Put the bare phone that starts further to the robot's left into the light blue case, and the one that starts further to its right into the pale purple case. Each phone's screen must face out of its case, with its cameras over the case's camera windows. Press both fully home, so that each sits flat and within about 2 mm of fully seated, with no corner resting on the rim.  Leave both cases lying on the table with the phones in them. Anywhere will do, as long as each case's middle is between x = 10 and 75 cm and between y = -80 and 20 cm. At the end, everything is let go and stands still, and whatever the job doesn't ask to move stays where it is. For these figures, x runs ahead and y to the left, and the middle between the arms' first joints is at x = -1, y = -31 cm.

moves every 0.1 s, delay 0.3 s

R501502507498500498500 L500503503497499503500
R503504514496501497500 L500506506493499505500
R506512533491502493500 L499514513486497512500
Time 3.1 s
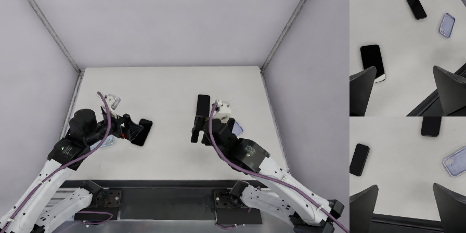C562 R528671327483557580597523504090 L460667333561540569579468448090

R507515549488502490500 L497516520481496516500
R506517562485500490500 L497523524478496520500
R504518565485498492500 L493531524476496523500
R503519564486497495500 L491539521475497524500
R502517563488497497500 L489539520476498524500
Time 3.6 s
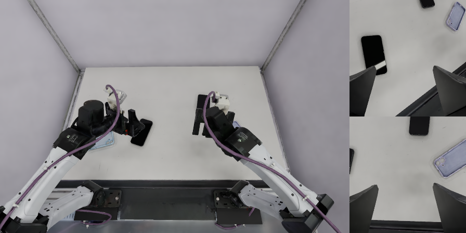C562 R531676334492565575599516497090 L460672336556553564583468454090

R502520562488498498500 L488543520477499523500
R503525559487498498500 L487545519477500523500
R505528555487499499500 L487546518478501522500
R506529552487500500500 L488546518479501521500
R506530549487500501500 L489546515480502520500
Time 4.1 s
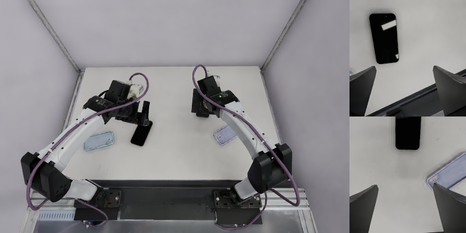C562 R535692363503583555600502490090 L460691347533587538592479467090

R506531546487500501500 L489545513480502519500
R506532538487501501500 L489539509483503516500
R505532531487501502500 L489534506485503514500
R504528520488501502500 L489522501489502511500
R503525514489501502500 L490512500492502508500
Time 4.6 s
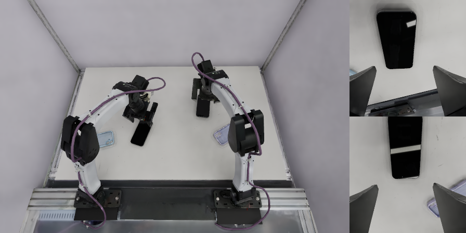C562 R537707385506592540599499487090 L459713355511599511595493470090

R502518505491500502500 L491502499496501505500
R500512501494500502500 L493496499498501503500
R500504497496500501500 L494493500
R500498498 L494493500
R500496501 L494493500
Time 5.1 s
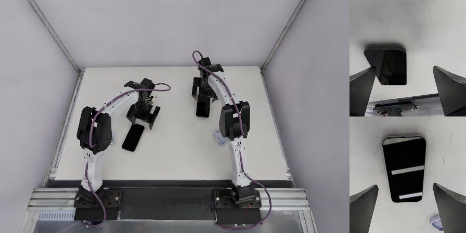C562 R539721394505596527599499485090 L458724357502600500595498469090

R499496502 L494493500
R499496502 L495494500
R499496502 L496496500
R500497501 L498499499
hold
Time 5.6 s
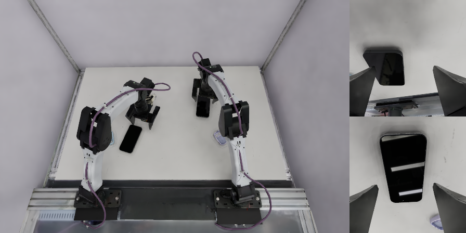C562 R539722393505597525599499485090 L457722357501600499595499469090

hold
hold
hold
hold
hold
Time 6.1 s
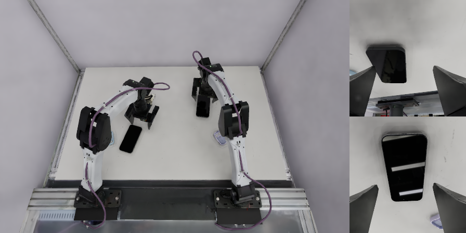C562 R539721393505597525599499485090 L456722356500600499595500468090

hold
R500504501 L493497494
R500509501 L486494488
R500517502 L477494481
R500525502 L472492476
R500528500 L473493479503500498500
R500526500 L476497482504501498500
R500519501 L485500489504501498500
R500515501 L489508492503501498500
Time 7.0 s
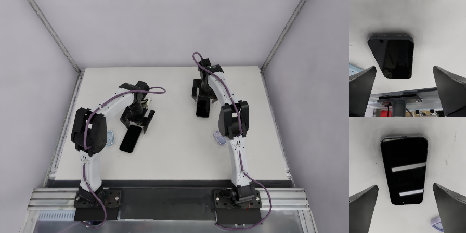C562 R539724394505597525599499485090 L450722350498600495595500469090

R500513501 L493511495503501498500
R500512499 L494510495503501498500
R500510498 L496509497503501498500
R500510497 L499507499504501498500
R500509497 L500505500504500498500
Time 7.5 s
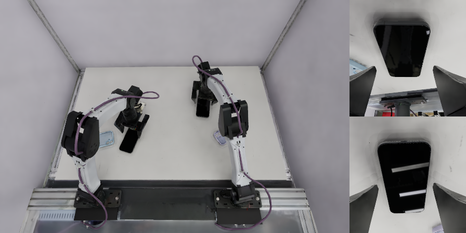C562 R539728394504597526599500485090 L444725345499600495595500469090

R501509497 L500505499503500498500
R501507497 L500505499503500499500
R500504499 L499507498
L499506497
L499506496
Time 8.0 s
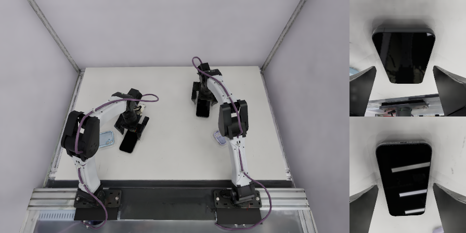C562 R539730393505597525599499485090 L443729345499600497595500468090

L499506497
L498505496
L498504495
L498503495
L498503494
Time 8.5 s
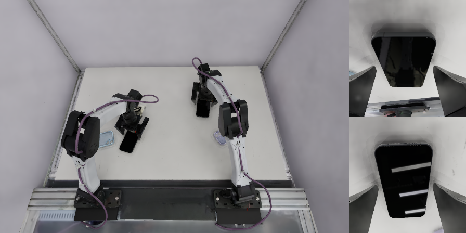C562 R539730394504597525599499485090 L443731346500600498595500468090

L498503494
L498503494
L498502495
L499499498
L500497500
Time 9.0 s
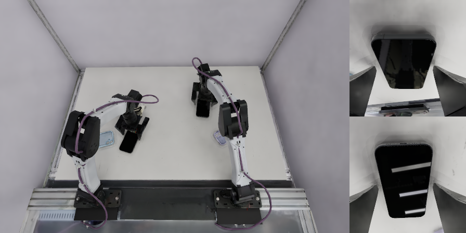C562 R539731394504597525599499485090 L443731346500600498595500468090

L501496501
L501496501
L501497501
L501498501
hold
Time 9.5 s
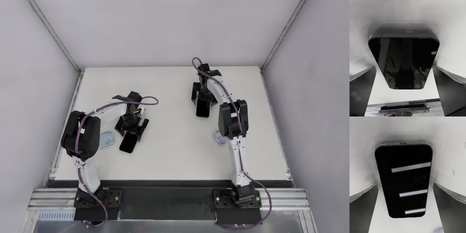C562 R539731394504597525599499485090 L443732344499600497595500468090

hold
hold
R500499499500499500465 L500500500500500500464
R500499499500499500465 L500500500500500500464
R500499499500499500476 L500500500500500500475
R500499500500500500485 L500500500500500500484
